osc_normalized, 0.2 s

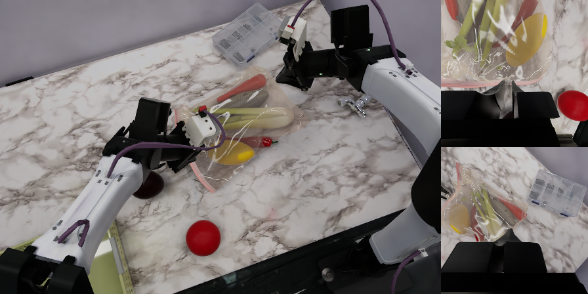R 465 -273 137, 56 59 -58, 72 -69 -1, 0. L 376 -6 55, 9 -63 -77, -98 -17 3, 17. Camera 143 -10 743, 31 -10 -95, -33 -94 -1

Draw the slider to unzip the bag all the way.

[-0.002, 0.000, 0.000, 0.000, 0.000, 0.000, 1.00, -0.109, -0.011, -0.043, 0.068, 0.010, -0.023, 1.00]
